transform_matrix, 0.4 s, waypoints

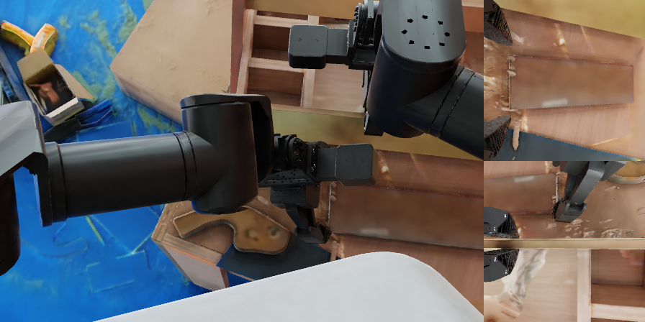R 459 -193 107, -9 -6 -99, 99 -12 -8, 12. L 354 -141 28, -5 -50 -87, -99 12 -1, 92. Camera 144 6 922, 30 0 -95, -1 -100 0
right matrix: 0.113 0.990 -0.088 0.459 0.991 -0.119 -0.057 -0.193 -0.067 -0.081 -0.994 0.107; gripper: 0.012
left matrix: -0.111 -0.992 -0.052 0.354 -0.859 0.122 -0.498 -0.141 0.500 -0.011 -0.866 0.028; gripper: 0.092

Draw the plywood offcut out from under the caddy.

right matrix: 0.116 0.991 -0.072 0.451 0.990 -0.121 -0.066 -0.194 -0.074 -0.064 -0.995 0.094; gripper: 0.000
left matrix: -0.105 -0.993 -0.056 0.352 -0.859 0.119 -0.497 -0.116 0.501 -0.004 -0.866 0.035
